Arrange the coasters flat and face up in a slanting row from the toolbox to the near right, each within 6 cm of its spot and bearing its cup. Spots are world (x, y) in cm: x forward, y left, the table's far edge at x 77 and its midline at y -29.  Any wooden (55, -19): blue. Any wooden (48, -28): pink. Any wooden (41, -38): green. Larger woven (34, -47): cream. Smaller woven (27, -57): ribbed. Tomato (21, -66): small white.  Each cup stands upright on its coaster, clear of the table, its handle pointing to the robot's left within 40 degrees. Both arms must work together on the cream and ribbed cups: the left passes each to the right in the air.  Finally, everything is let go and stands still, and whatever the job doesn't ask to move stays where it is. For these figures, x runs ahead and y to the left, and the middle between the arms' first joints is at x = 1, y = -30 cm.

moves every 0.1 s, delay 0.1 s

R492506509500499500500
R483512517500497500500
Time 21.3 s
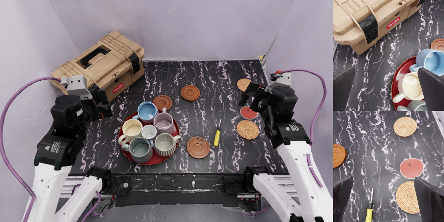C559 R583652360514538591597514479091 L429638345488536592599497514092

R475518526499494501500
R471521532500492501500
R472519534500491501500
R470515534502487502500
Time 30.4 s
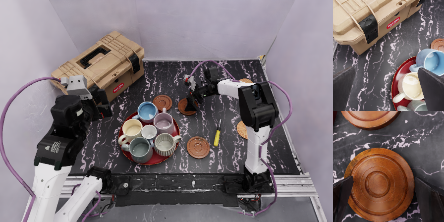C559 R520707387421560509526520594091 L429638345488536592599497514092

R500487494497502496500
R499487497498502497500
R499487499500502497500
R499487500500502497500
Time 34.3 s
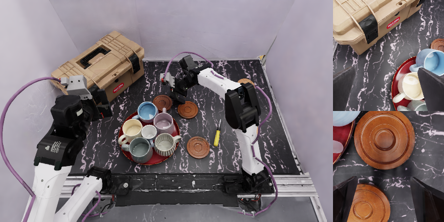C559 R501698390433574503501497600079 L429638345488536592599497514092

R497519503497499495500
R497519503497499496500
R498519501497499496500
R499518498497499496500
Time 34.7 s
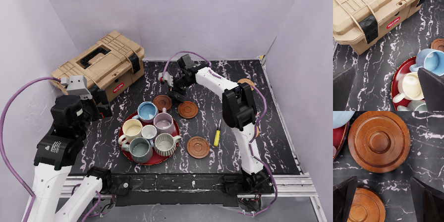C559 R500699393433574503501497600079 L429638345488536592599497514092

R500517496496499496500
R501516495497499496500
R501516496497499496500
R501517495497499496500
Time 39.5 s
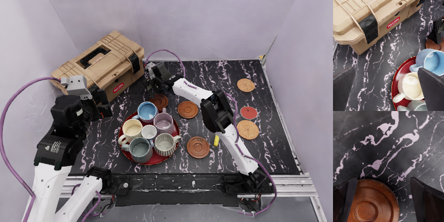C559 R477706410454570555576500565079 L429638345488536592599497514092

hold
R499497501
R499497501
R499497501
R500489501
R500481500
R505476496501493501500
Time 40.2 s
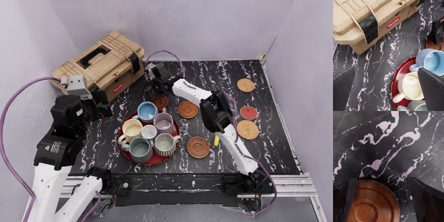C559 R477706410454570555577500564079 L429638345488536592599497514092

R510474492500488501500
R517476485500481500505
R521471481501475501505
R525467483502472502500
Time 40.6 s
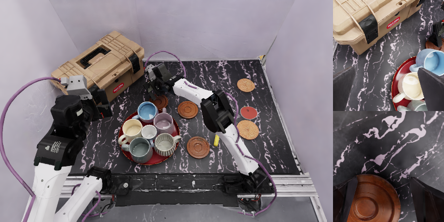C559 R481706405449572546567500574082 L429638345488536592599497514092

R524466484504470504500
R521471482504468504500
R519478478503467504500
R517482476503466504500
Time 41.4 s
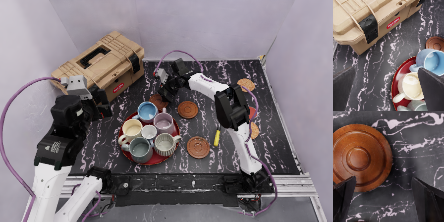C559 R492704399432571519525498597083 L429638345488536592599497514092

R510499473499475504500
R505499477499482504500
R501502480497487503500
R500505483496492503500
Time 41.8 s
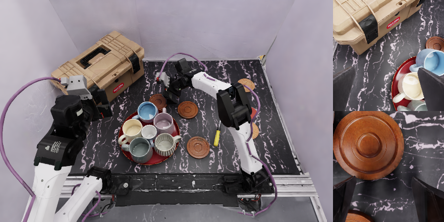C559 R494705396429570509508496600083 L429638345488536592599497514092

R500507485495494502500
R499510486495495502500
R499513487495496502500
R499515487495496502500
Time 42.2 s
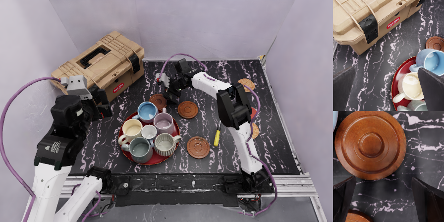C559 R493705396429570509507495600083 L429638345488536592599497514092

R498517487495496502500
R499517486494496502500
R499515486494496502500
R499512485494496502500
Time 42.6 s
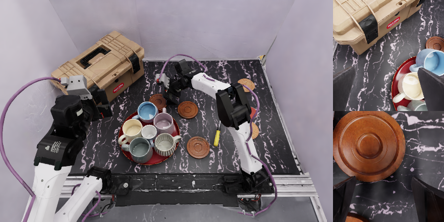C559 R493706397428569509507494600083 L429638345488536592599497514092

R499510485494496502500
R500510484494496502500
R500510484494496502500
R500510485494496501500
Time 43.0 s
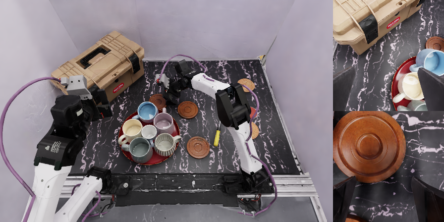C559 R492707396427567507506495600083 L429638345488536592599497514092

R503509488495498499500
R504509490495498498500
R504509490496499498500
R502504494
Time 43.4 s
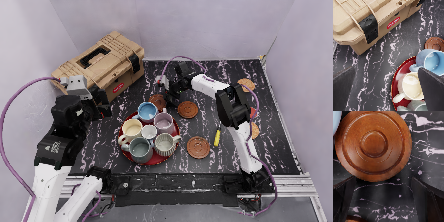C559 R493709394427569504504499600083 L429638345488536592599497514092

R500499498
R498495501
R498495501
R498495501
R498495501
R499496502
R499496502
R499496502
R499496502
R499496502
R491495502
R484494502
R478494507502506502500
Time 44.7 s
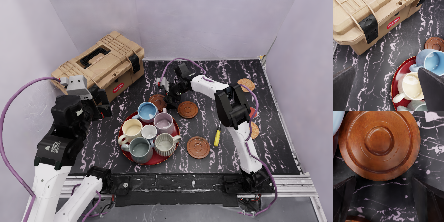C559 R492710392427569502503500600083 L429638345488536592599497514092

R476495514502511502500
R480501520501517501500
R484504528501521500500
R485505533501523500500
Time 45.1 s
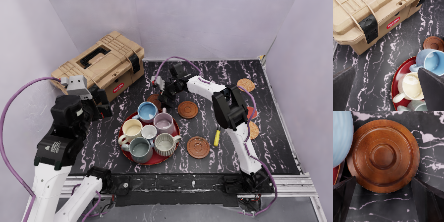C559 R484707394426566509513501599083 L429638345488536592599497514092

R485505535502524500500
R486505536502525500500
R487504536502525500500
R488502537503525500500
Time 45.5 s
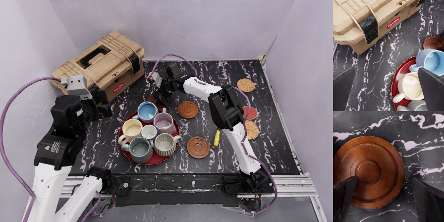C559 R479707400428566522530502595083 L429638345488536592599497514092

R490502536503524500500
R494503530503520500500
R496503528503518500500
R498504525503516500500
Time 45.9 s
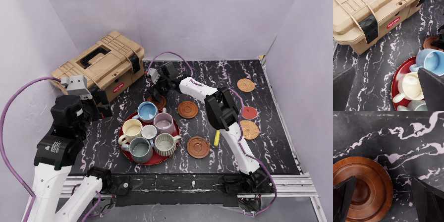C559 R477707405431566531543502590083 L429638345488536592599497514092

R498503525503515500500
R498503522503512500500
R500497517503510499505
R502493513502508498505
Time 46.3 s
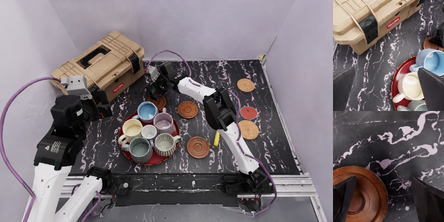C559 R476707408433565537550502587084 L429638345488536592599497514092

R503494510502506498500
R503496509502505498500
R503500509502505498500
R503501509502505498500
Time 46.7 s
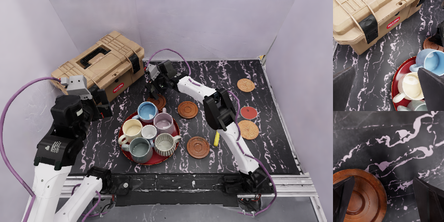C559 R476706408434565537551502586087 L429638345488536592599497514092

R503500509502505498500
R502500510503505499500
R502500508502504499500
R502504506501503499500
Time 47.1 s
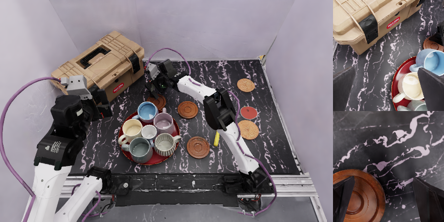C559 R476705410436566540554500584087 L429638345488536592599497514092

R501503504
R500503502
hold
hold
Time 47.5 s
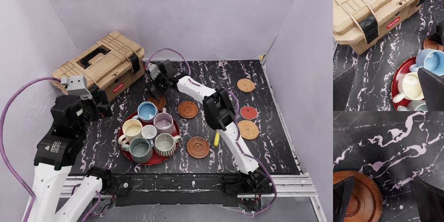C559 R477706411437566541555500584087 L429638345488536592599497514092

hold
R499490500
R500482499
R505475495500500500500 L507506506
R511472489499501499500 L514513512499501500500
R520471481498503497500 L522521520496502500500
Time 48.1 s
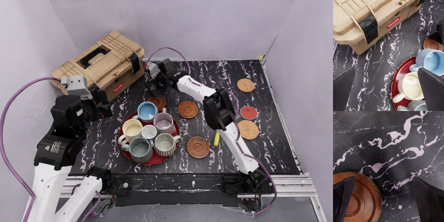C559 R477706410438567541555500583087 L432640345490537592599498512092

R527464476498504497500 L526527527494502500500
R530455476499505498500 L526528530493501500500
R521454485502504500500 L518519523496500499500
R524459484502505500500 L519516521496501499500
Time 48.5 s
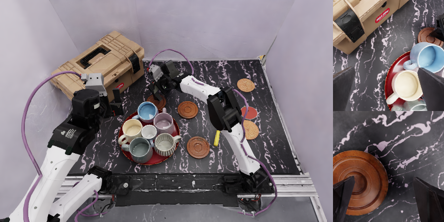C559 R484699403442570541558500582087 L440649353494547588600501507092

R530468480500505498500 L521515522495502499500
R537475473498506496500 L528518526493505499500
R530473480499505498500 L523513522494504499500
R531469480500505498500 L525511523493505499500
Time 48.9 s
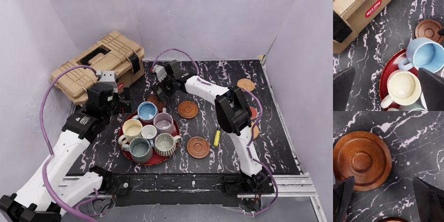C559 R490696396446573541560500580087 L445659359495557582600505503092

R535469477500506498500 L528507522493507498500
R542473472498507497500 L532504525493509498500
R545473470498507497500 L533511525490510499500
R545472472499507497500 L532516522487511501500
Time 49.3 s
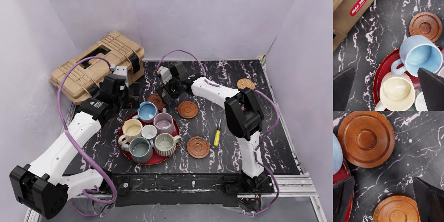C559 R498693389449575541563501578087 L452662366499564577600505497092

R546475470498507497500 L531515520487512502500
R546478468497507497500 L530515518486512504500
R546481467497507497500 L528517515486513505500
R546482467497507496500 L526518513485513506500
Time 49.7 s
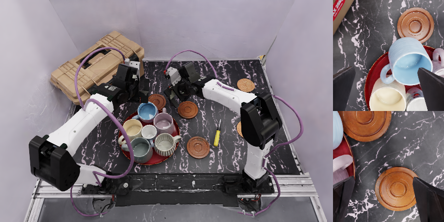C559 R510687380453578543568500574087 L462668375505575566599506486092

R546484466497506496500 L525519511485513507500
R546484465497506496500 L524519511484513507500
R546485465496505496500 L523519510484513508500
R547486464496505497500 L523520509483514509500
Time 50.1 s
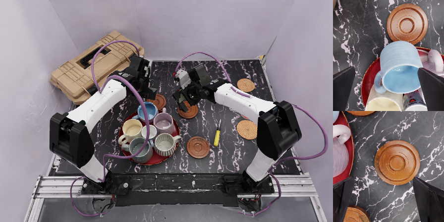C559 R520683372457579543571500571087 L468674381507582556597509476092

R546486463496504497500 L522521508483514510500
R544490464496503497500 L520520505484513510500
R539490466497502497500 L520523505482514512500
R536492468497501497500 L521526506480515513500
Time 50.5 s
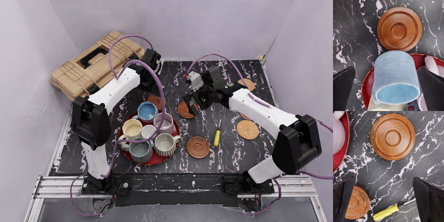C559 R532677364460580545574500567087 L477681388504590543592513463092

R527497474497500497500 L515520502484513511500
R519500481497499497500 L512524498484512512500
R512503486497498498500 L508524492483512513500
R510505489497498498500 L510518497486511511500
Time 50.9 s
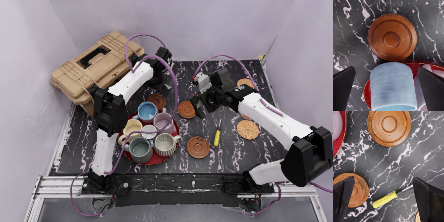C559 R535676361461580545575499566087 L482687392501594533587516453092

R509505489497498498500 L508521496487510510500
R509504490497498498500 L499525486488507509500
R507503491 L495521486491505507500
R504499493 L494514487493503505500
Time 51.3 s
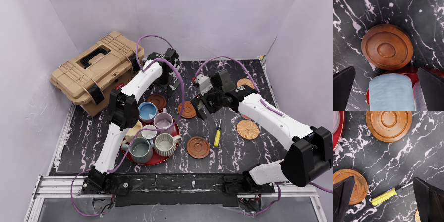C559 R537678359463582543574499567087 L485694394497597526583517446092

R501498496 L496512490495502504500
R499499498 L498511493497502502500
L498514493497502502500
L498515493497502502500
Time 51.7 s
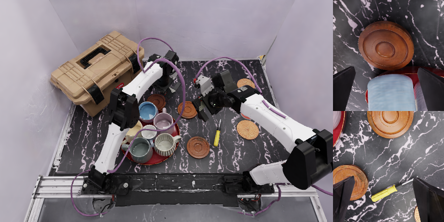C559 R538677358462582542574499568087 L484698393495597523582517445092

L500510495
L501507497
L500506497
L500503496
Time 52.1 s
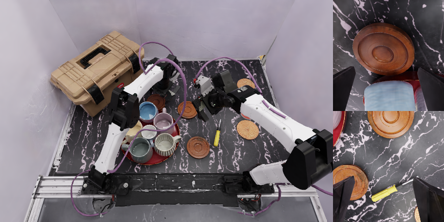C559 R538677358462582542574499568087 L484702392495597522582517445092

L500499496
L500497496
L500496495
L499496495
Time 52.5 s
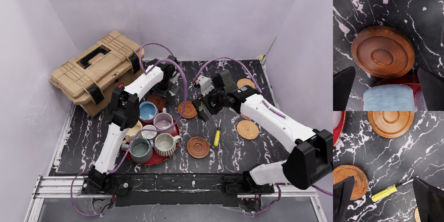C559 R538677358462582542574499568087 L484703393495597523582517445092

L499496495
L499496495
L500496495
L500496496
L500495496
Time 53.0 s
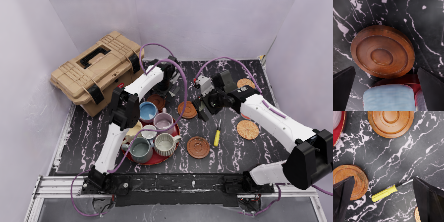C559 R538677358462582542574499568087 L484703392495597522581517444092

L499495497
L498495498
L499495499
L499496500
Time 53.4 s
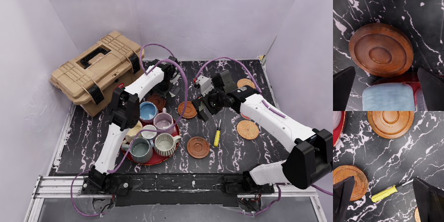C559 R538677358462582542574499568087 L484702391495598522581517444092

L499498500
hold
hold
L500502501
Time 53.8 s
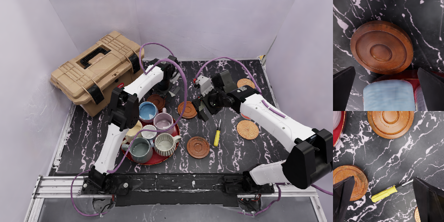C559 R538677358462582542574499568087 L484701391495597522581517444092

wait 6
L501510501
L502519502
L500527502
L499530503
L493525510501499500500
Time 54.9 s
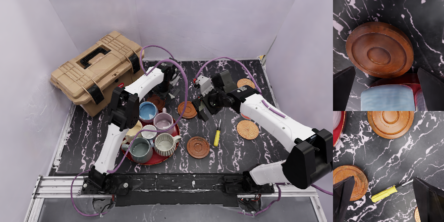C559 R538677358462582542574499568087 L483707390494598520581517443092

L488517516
L486509521503499499500
L482508522
L482508521
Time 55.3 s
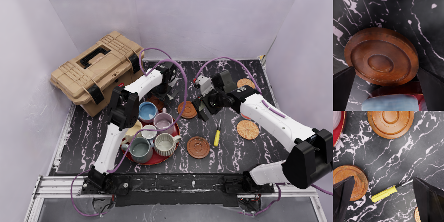C559 R538677358462582542574499568087 L479709393494598521582517445092

L483508519
L485509518
L484512516
L483513517
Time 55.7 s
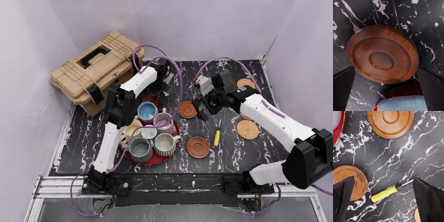C559 R538677358462582542574499568087 L475707397495597523582518445092

L482513516
L485513513
L493504506499502501500
L501496500
